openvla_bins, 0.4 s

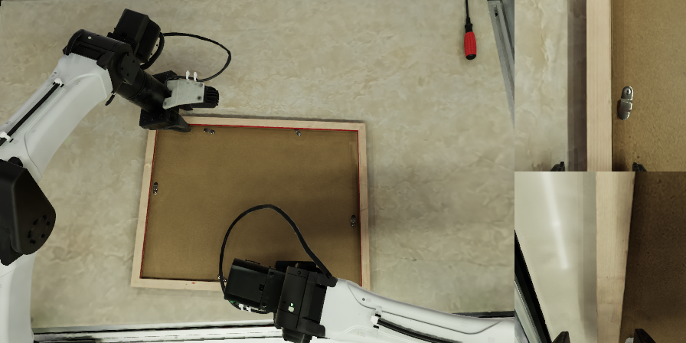R 63 214 689, 3 27 96, 2 -96 27, 44. L -143 -108 779, 45 28 85, -5 96 -29, 43. Camera 758, 0 -25 -97

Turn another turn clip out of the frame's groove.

128 128 127 129 128 128 119 128 128 128 128 128 128 119
